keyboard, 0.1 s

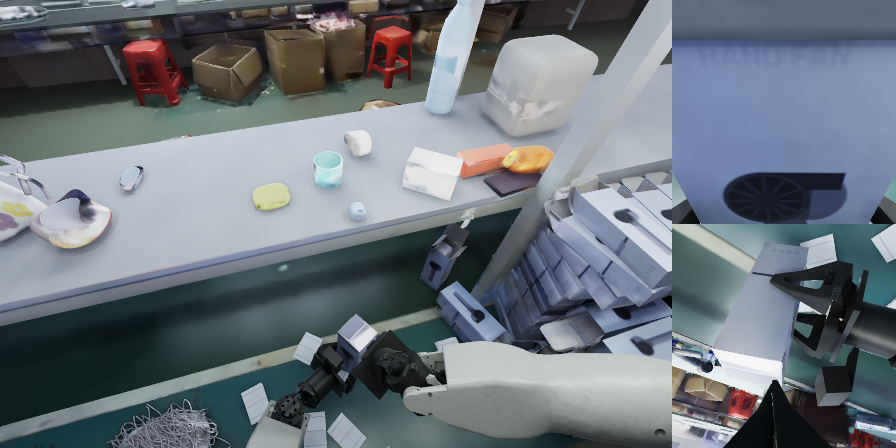R 69 695 244, -21 86 47, -69 21 -69, 0. L 40 840 303, 68 20 70, 72 0 -70, 67. Base. Head 0 49. Camera 990, 0 75 66, 100 0 0

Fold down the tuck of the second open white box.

R> d4 r4 w1 L> x3
